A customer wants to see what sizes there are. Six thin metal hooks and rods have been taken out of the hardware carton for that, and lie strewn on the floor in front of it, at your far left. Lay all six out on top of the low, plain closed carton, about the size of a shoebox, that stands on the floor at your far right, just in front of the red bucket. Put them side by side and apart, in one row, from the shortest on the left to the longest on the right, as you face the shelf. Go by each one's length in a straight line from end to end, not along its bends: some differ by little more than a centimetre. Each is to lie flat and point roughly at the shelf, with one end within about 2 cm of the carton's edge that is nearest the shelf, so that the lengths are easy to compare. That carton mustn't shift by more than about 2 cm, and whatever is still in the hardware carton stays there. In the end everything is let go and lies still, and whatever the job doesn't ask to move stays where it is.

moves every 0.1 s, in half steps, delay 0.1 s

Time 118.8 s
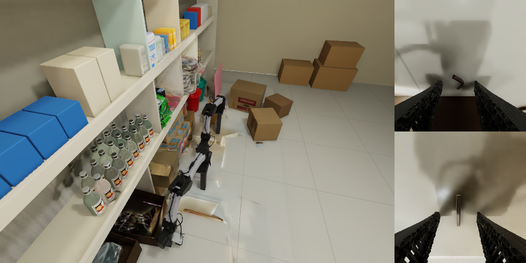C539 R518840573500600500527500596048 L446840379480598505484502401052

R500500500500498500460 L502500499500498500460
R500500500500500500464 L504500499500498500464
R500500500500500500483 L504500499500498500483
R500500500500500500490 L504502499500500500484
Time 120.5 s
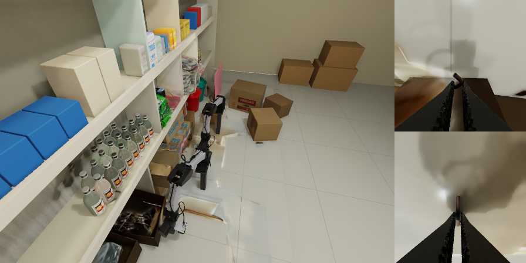C539 R517836570500600498527502596012 L454818396484598513479509403016

R498390544497500503490 L517372601486536508490
R511406601500500500490 L512364592482538511490
R508424621498498501490 L509358587481540514490
R502428622493498504490 L507358590481544514490
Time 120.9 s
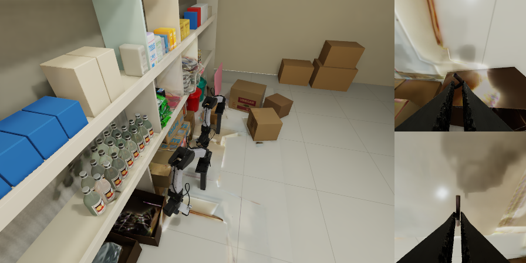C539 R521823589504600505528495596012 L461801419487598517463511408016

R498428615490496507490 L510362597483546513490
R490420601484494509490 L515370610487550512490
R483416590481492512490 L524376626492554509490
R480416589481492514490 L533384640497562505490
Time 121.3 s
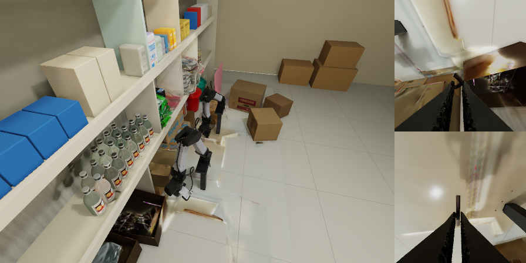C539 R525813615507599508530491595012 L464781437485598513443502418016

R482420595483490513490 L538388651501570502490
R484426603485490513490 L543398662502584499490
R487428612487488512490 L548408671503594497490
R490434622489486514490 L557426679504610493490
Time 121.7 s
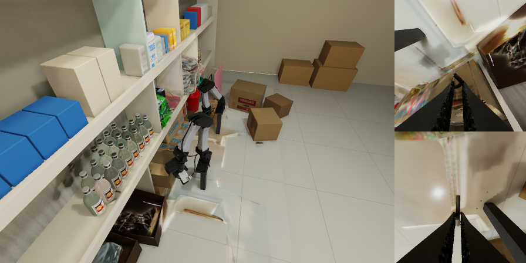C539 R525803632506600504533495594012 L465765457486598515418497442016

R491438626491482513490 L566440683505622490490
R492446631493478512490 L581462676503634489490
R500452637496474509490 L589476668501638489490
R513466644499470504490 L597500655500638494490
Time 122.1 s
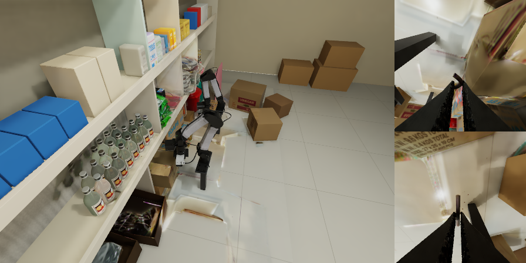C539 R525793656502600500540499592012 L472757487501598520400499509017

R522480646501466502490 L599516646499636496490
R526492645500462500490 L598538636500626500490
R510496649501462502490 L589556634502616501490
R509504654502464501490 L569576636510596505490
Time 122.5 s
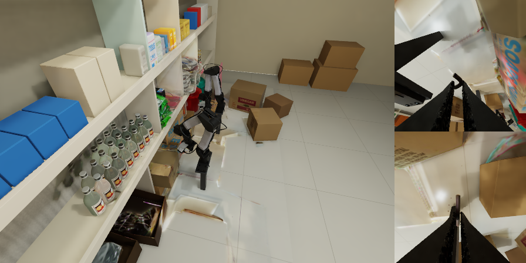C539 R528791685501600499540500591012 L492762513523597505444509582017

R515508652502468501490 L555588644515582508490
R525510649500472500490 L538598660524566510490
R527510648499476498490 L531604676530558510490
R521526621499478498490 L529612677532548509490
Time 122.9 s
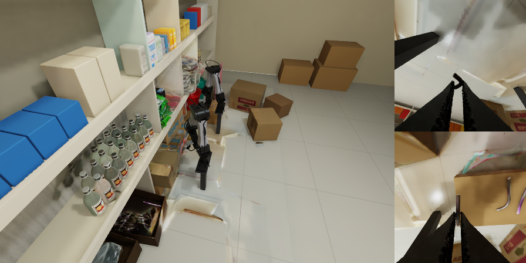C539 R531793708500600500536500593012 L503777526525596490479515597017

R516542589499482498490 L531618670529544508490
R513550538497484497490 L535622663526540505490
R508548512498488499490 L537626656524538503490
R496532507502490499490 L539630647521536502490
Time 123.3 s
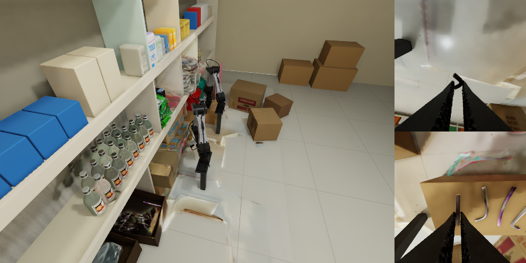C539 R535801720502600496530503595012 L511802550522597490504510599017

R487522518509492502490 L540632636520536503490
R483512526512494505490 L534630617515532502490
R485510527514494504490 L529626598513528500490
R486508525511496503490 L515600564511522501490
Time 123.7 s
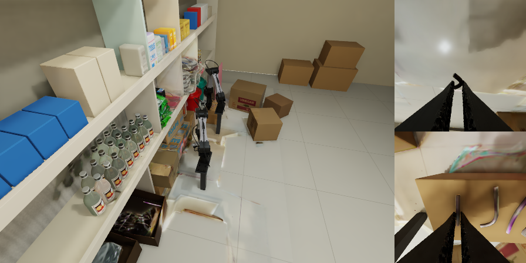C539 R535805720502600495529504596012 L517827568521597491519505598017

R486506523509496504490 L507574538507518502490
R488502522509496504490 L497542518504512501490
R488500522509496504490 L490526522507508502490
R487500520509496504490 L491510519507506502490
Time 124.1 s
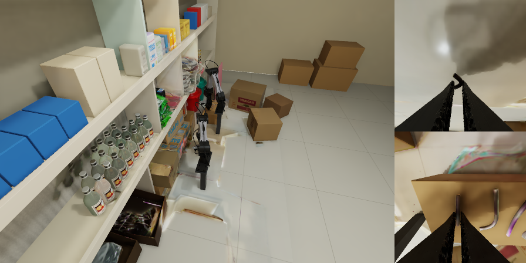C539 R535806720502600496528504596012 L518838570521597491523505597017

R489500518509496504490 L492502521507506502490
R489498520509496504490 L494498521507506502490
R490498515507498502490 L494498521507506502490
R493498510 L493498519507504502490
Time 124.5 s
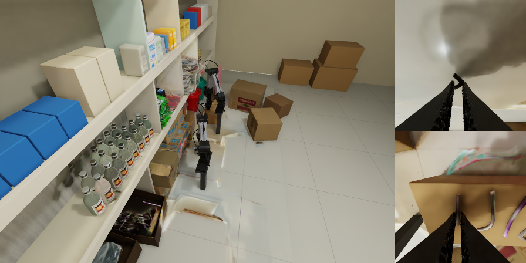C539 R534806722501600498528502596012 L518838570521597491524504597017

R493498506 L493498519505504503490
R495498504 L494498516505504503490
R496498501 L494498514
L495500504
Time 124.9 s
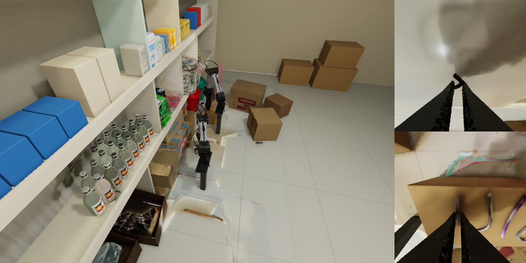C539 R533806723501600499527501596012 L518838572521598492525502597017

L496500501
L496500501
hold
R501498502502500499514 L498504501
R500498500500500500505 L498508501
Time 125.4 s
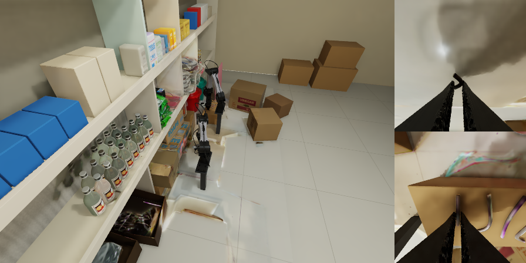C539 R533806723501600499527501596013 L518838572520598492526502597017

R500498500500500500528 L498510501
R501498502500500500521 L498512501
R500498500500500500513 L498508501
L498506501
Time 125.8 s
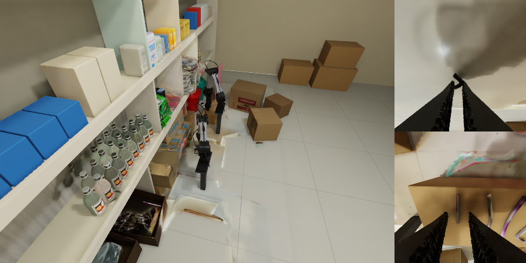C539 R533806723501600499527501596040 L518839572520598492526502597017

R493476519509500502500 L499504502502498499521
R486454539516500506500 L499504502502498499521
R487430535514500506500 L501474531508498500518
R492414521512500505500 L503444560516498499500
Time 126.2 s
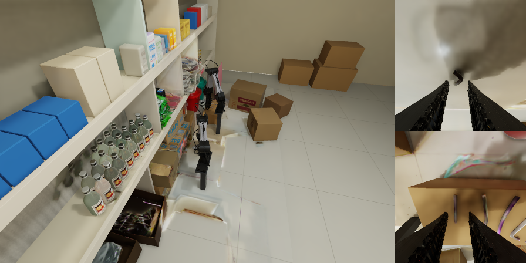C539 R532803725499600503527497596040 L518839572520598492526502597036

R497424447500500500500 L502430558516498499500
R502444377488500495500 L501418554516498499500
R503474310481502493500 L497408526510498499500
R502490291481504493500 L494410493504500499500
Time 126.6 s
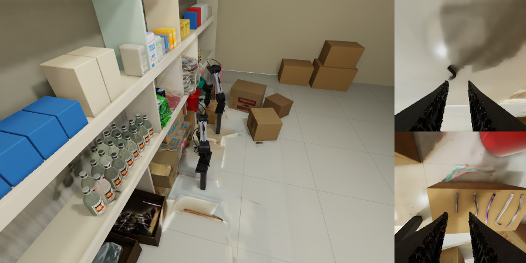C539 R529791720497600508524493597040 L518834576520598496526499597036

R501496296488510493509 L484412451499498502500
R494494314495514497509 L474412426498498507500
R484492330502518501511 L463408417501498512507
R479494335504524505506 L457408425507500517507
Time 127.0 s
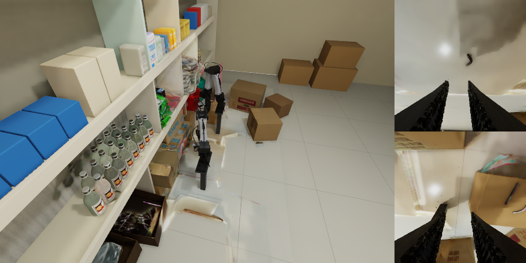C539 R529790684503600498516501599050 L516824563519598491526504597038

R479508335504530505509 L455402438514500521507
R479522335502536506506 L453398445517500524500
R482540337502540506509 L453396447517502524506
R486554337499544502506 L451398448517502524500
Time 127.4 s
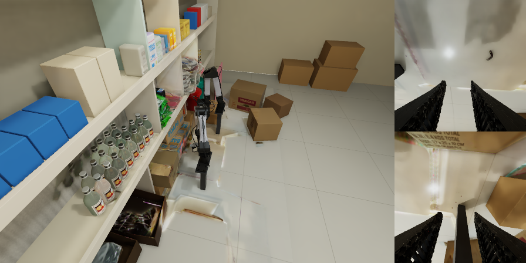C539 R526792651503600501508499600062 L510808546510599491525506597048

R471564338498544507509 L452400441516500520506
R463566332496542509507 L451402433513500515500
R470570334495538506509 L452404429509500510500
R481572341497534503506 L455408426506502507500
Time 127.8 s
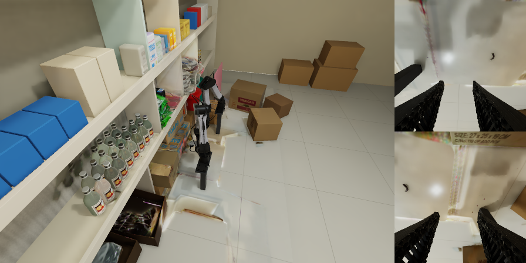C539 R521803622500600500514500599073 L503793536503600498524501597053

R491576348499528498509 L466418420499504504500
R502580358505522494507 L475430414495504504500
R509584366510518491500 L484448423492506502500
R512586376512516490500 L491462432490504501500
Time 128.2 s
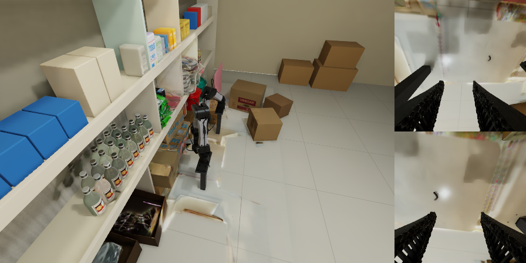C539 R516815590496600493519507598082 L497782528500600502523498597053

R515594400514514490500 L498478449490504501500
R516604425516514489500 L501488462492504500500
R518600476519512488500 L501494468494502500500
R520590513519510488500 L501494475
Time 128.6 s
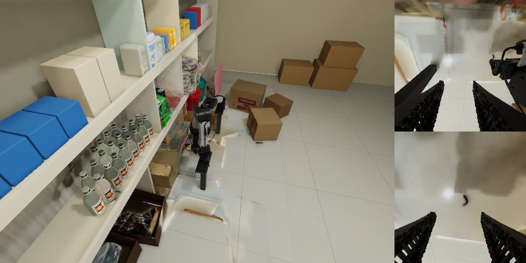C539 R514827568497600491522509597082 L497780524501600500525500597053

R517566543518510491500 L502494479
R509552545514510492500 L503494480
R507540538513508494500 L501494483
R503534530509508495500 L499496490
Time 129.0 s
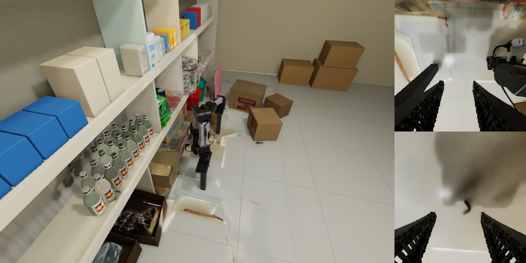C539 R515836569499600496524504597082 L497779522501600499525501597053

R506530529509506495500 L498498494
R505528532509506495500
R507528531509506495500
R507524531509506495500
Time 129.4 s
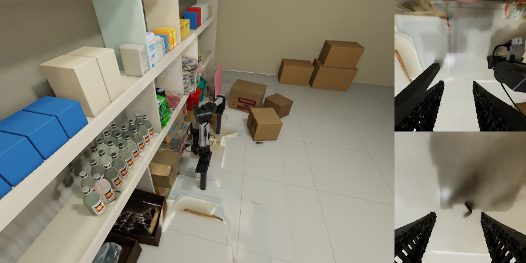C539 R515837568499600496524504597082 L497779521501600498525502597053

R507522531509506495500
R506520529509504495500
R506520529509504495500
R507520531509504495500
R507518531509504495500
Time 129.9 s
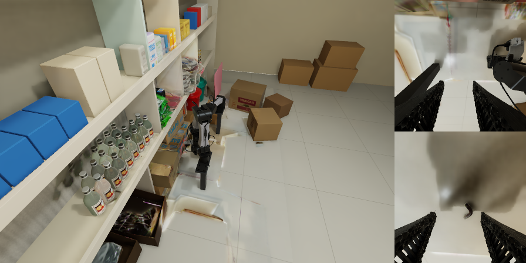C539 R516838569499600497525504597082 L497779521500600498525502597053

R505512524507504496500
R500504513
R497500505
hold
